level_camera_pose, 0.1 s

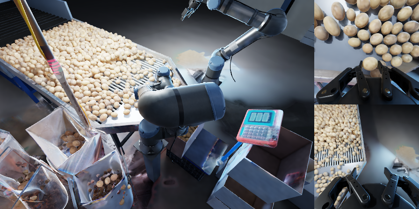R 215 472 1304, -38 87 32, 65 1 76, 87. L 33 839 698, 1 100 0, 96 0 29, 51. Camera 1110, -1 76 65, 100 1 0
R554618576462587532565501576087 L508710425501600500596500529051

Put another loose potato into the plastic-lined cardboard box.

L498699420500600500590500543011
